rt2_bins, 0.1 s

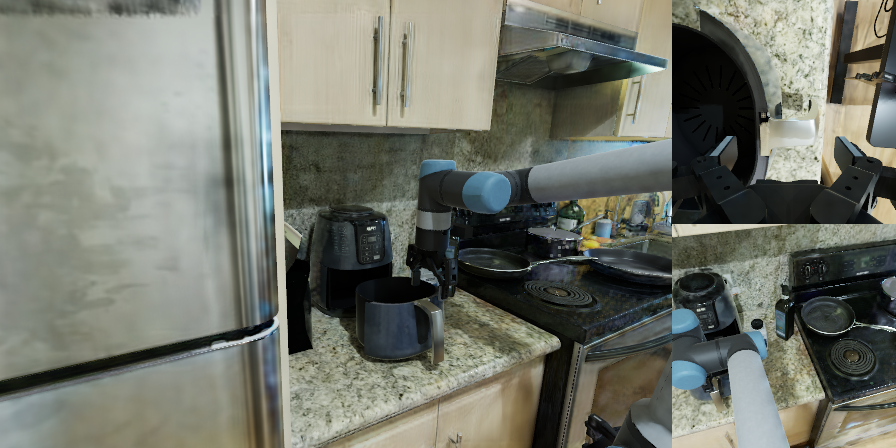R 427 175 196, 1 0 -100, -100 -7 -1, 84. Camera -156 649 516, 90 -37 -22, -38 -93 0

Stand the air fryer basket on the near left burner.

0 128 128 127 128 128 128 0
